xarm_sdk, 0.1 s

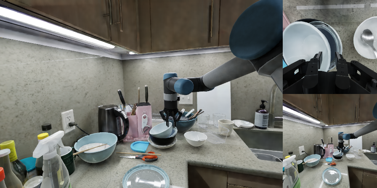R 715 -125 136, 5 -7 -100, -83 -55 0, 28. Camera 181 471 441, 80 -58 -15, -59 -81 -4
arm.set_servo_cartesian([714.7, -125.1, 135.8, -179.9, -5.2, -56.5])
arm.set_gripper_position(282)

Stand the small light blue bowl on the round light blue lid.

arm.set_servo_cartesian([713.1, -125.1, 128.9, -180.0, -4.8, -56.1])
arm.set_gripper_position(1)
